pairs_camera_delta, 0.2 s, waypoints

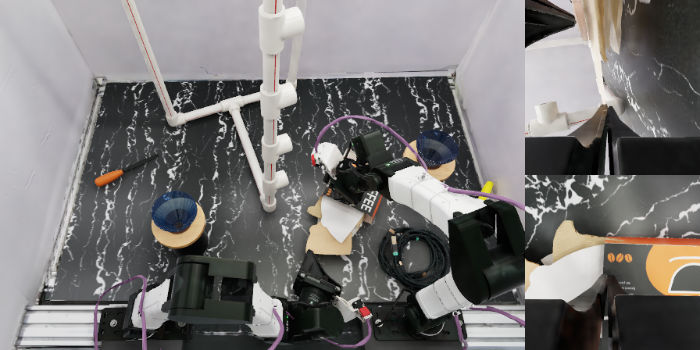R 182 49 1009, -51 16 85, 43 -80 41, 0. L 117 195 958, 39 -65 65, -12 67 74, 1. Camera 976, -2 -50 -86

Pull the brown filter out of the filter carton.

R: position x=+9 y=+23 z=+4 rotation rx=-4.0 ry=+1.8 rz=-0.9 | L: position x=-18 y=+1 z=-46 rotation rx=+0.6 ry=+2.1 rz=+1.1 grip=-1
